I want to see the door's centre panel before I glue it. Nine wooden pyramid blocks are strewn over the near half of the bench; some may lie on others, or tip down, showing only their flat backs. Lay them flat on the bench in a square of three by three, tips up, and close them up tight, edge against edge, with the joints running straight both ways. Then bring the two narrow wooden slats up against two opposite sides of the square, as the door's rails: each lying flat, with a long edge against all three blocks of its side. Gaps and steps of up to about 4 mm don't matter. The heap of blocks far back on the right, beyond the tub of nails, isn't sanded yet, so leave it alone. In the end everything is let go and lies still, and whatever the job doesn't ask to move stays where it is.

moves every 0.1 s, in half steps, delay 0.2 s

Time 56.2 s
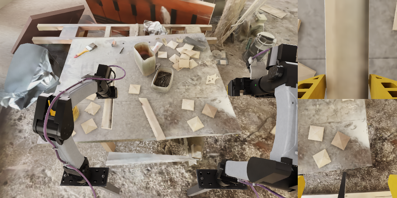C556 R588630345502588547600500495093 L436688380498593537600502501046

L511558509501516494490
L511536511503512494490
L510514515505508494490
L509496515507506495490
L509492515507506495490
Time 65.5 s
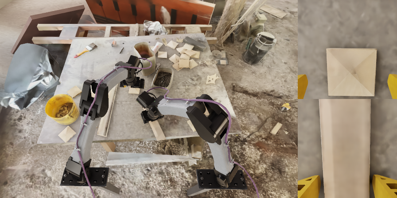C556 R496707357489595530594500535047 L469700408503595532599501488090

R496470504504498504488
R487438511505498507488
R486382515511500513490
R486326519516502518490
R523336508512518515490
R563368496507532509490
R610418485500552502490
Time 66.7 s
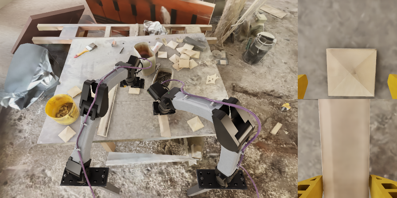C556 R513689357496594534600502505048 L469700408503595533599501488090

R515550508502512500490
R509544511502508498490
R509528511502504496490
R509514511502504498490
R509502511
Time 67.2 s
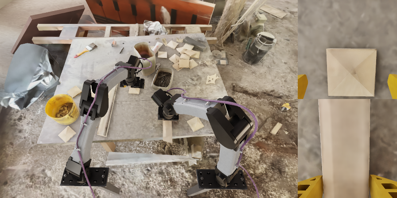C556 R518702354502595531600500494048 L469700408503595533599501488090

R509498509
R511496507
R512496505
R512498505
R512498505
R510496505
R508496505
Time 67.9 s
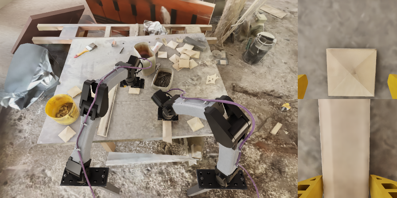C556 R519702355502595532600500493048 L469700408503595533599501488090

R504496502
hold
hold
hold
hold
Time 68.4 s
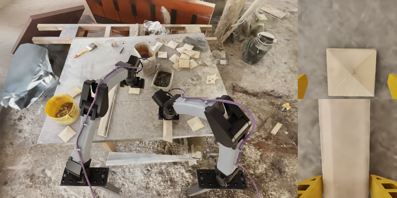C556 R520702356503595532600499492048 L469700408503594533599501488090

R498506500 L504512502500502500500
R498514500 L508522503502502498500
R500518500 L506528501500504500500
R500522498 L504536498
R498522498 L503542492
R498522500 L503548490
R498518502 L503548490
R498514502 L503548490
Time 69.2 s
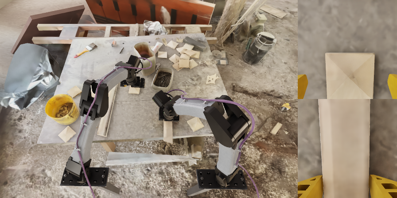C556 R520704355503595532600499492048 L470701410504594535599500488090

R498510502 L503546488494502501500
R498510500 L501548486494502503500
R498510500 L499548486494502503500
R498510500 L500546484494502503500
R498508500500502500514 L501544486494502503500
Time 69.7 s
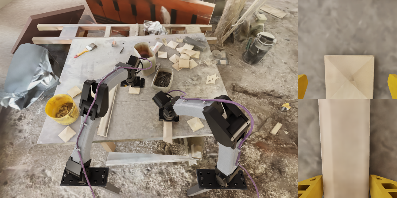C556 R520705356503595533600500492048 L470701410505593536599500488090

R498506500500502500511 L501540486494502503500
R498500500500500500508 L503534488494502503500
R498496498 L503526490
R489440511508500505500 L503514494498502502463
R475384526515500512500 L500502498500500500463
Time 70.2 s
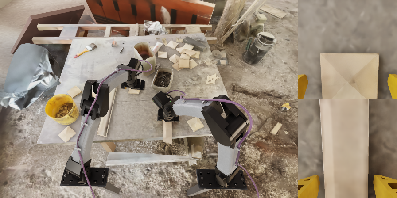C556 R520706356503594533600500492058 L470705409504594534599501487090

R493356527517504514500 L496500498500500500479
R515340526517506514500 L494498497498500500488
R584394509508516505533 L497468506502500498488
R641458495496524496533 L503440514506500497488
R680494494491532493518 L507390515511498495490
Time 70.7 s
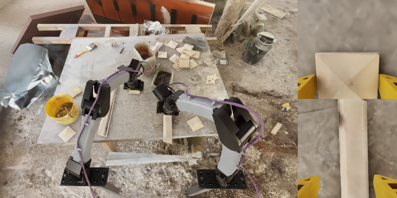C556 R519690361498591540599507489066 L471706409504594533599500486066

R687502495491532493500 L510340515515498493490
R678484510496530498500 L528342481513498493490
R669472518502526500500 L542356440509496495490
R651478522504522502500 L577384397507494495490
R635492520502518504500 L602410374505490494490
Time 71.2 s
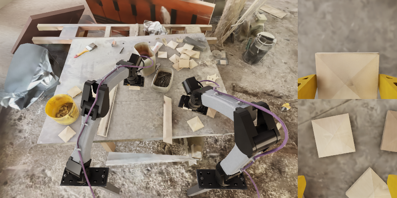C556 R560690364515593534591501458091 L474694408506593535599499485066

R587526517497508506500 L608434372505486494490
R553560514493500505500 L601442384507482495490
R513568507491492507500 L572476425509480495490
R494556501493488507500 L550502461511478493490
R487520509501490508500 L519532492508478497490
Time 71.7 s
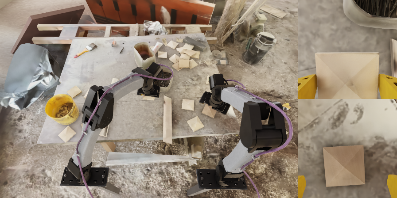C556 R582698365522594526583496445091 L499691381507594532598499481066

R489502513505492509500 L499552514506480499490
R489498511503492508500 L494550519504484500490
R489500507501492508500 L491552513502488504490
R489500505499492506500 L490526515504490502490
R490500503499492506500 L494502517506490501490
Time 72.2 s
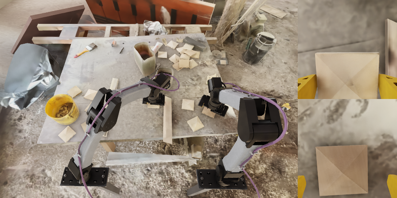C556 R582700366521594527584497446091 L501702377504595530599500486066

R490500503501494506500 L496488520508490499490
R494498503502496504500 L496488520508490499490
R496498504 L496488518506490499490
L496488518506490499490
L496488516506492501490
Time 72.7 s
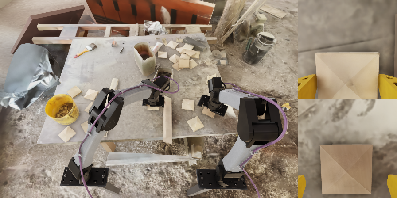C556 R581701366517595527586499449091 L500704377504595531599501487066

L497490514504494500490
L499490512
L499492508
L498496504
hold
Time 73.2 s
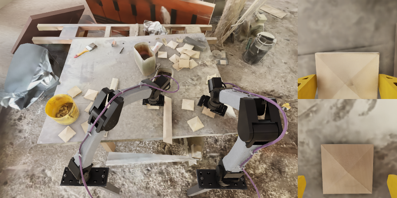C556 R581701366517595527586499449091 L500702379503594533600501490066

hold
L498502496
L498502496
hold
R502510504 L500506498
R503520508502502500500 L502514500
R506528505 L502516500
R504538496496502500500 L504516500
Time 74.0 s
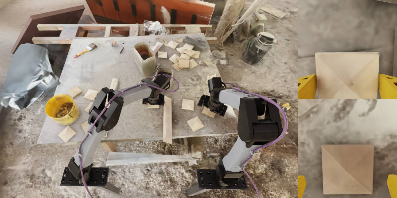C556 R581701367517594528586500449091 L500703379502594534600501491066

R505536494 L504512500
R506530497 L506510501
R506524497 L506506503
R506522497 L506504503
R505520494 L506502503
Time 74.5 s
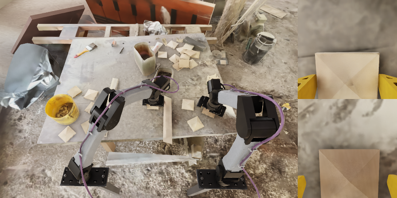C556 R581705367517594528586500449091 L500705379501595532600502491066

R503516494 L506502503
R503514492 L506502503
R503514492 L506500503
R503514492 L504502500
R503512492
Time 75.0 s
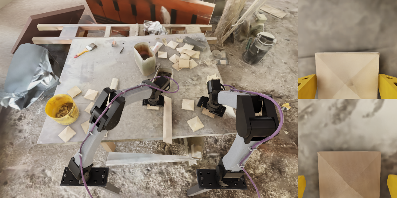C556 R581706368517594529586500449091 L500705379502595533600502491066

R503508494
R503506494 L498504496
R503506494498502500465 L499504494500502500514
R503504494498500500465 L499504494500502500511
R501504494498500500481 L498498496500502500508
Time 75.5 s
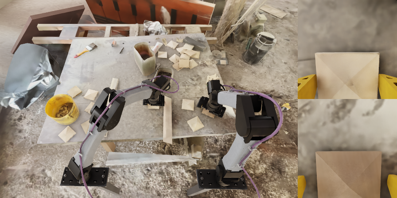C556 R581706368517594529586500448075 L500706380502594533600501491068

R501504492496500500489 L502490498
R502472504502500500489 L509434507505502494500
R500442516508500501489 L520378518511502489500
R498390522516500500490 L514326518514500485500
R493340531524500500490 L507288515516500484500
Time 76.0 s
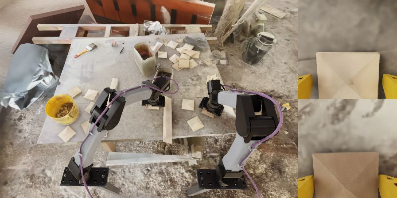C556 R582706368517594528586500448069 L500705380502594533600501491077

R458334532526494501490 L458326502507494491514
R425354522522488502490 L412382495498486498514
R372412497510480503490 L357444503492476501508
R337450481502476502490 L324482514488470503500
R321470477500476500490 L313486521488466499500
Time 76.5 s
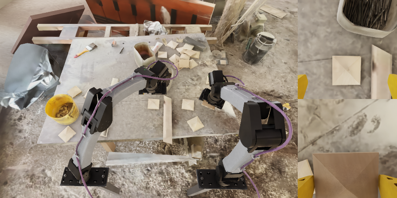C556 R573689371514592536589504454069 L494680384506591540600495497090

R319480485500478500490 L320472528494468495500
R322482492500482498490 L332460531499470492500
R324486488500482498490 L338458531501472492500
R324472488504482498490 L341460540503472492500
R324462488508482501490 L339462544503472492500
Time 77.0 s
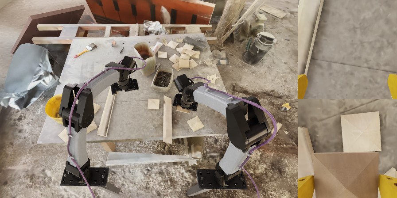C556 R534691365506595532597502476069 L454683390493595531597499525090

R336464489508484501490 L337480543499474494500
R348470488508486501490 L336496547495474493500
R394506491506492499490 L336502545492474495500
R428538497506496499490 L335514535486474495500
R477556492503500494490 L337510523485474492500
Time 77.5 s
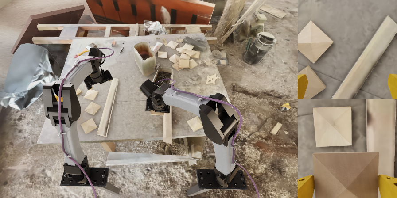C556 R500692361499594533600504492069 L416681401487594530587496550090

R499560494503502494490 L337498521489474493500
R502534496504502496490 L348498516489474493500
R495512506508502501490 L358506509487476493500
R486490515512502503490 L399538504487484493500
R486484515512502503490 L434566493485490490500
